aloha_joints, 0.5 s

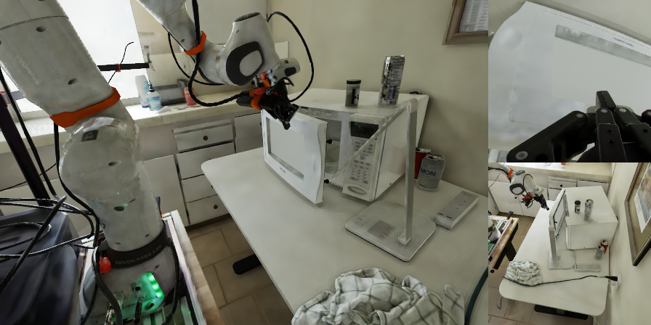R joints -4 -15 25 -149 11 161 -5, 504 172 284, 41 12 -91, -28 96 1, 1. Camera 57 -472 518, 36 83 -42, 90 -43 -9
[-0.078, -0.258, 0.433, -2.594, 0.188, 2.813, -0.095, 0.01]

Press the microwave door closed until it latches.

[-0.121, -0.175, 0.437, -2.513, 0.139, 2.810, -0.092, 0.01]
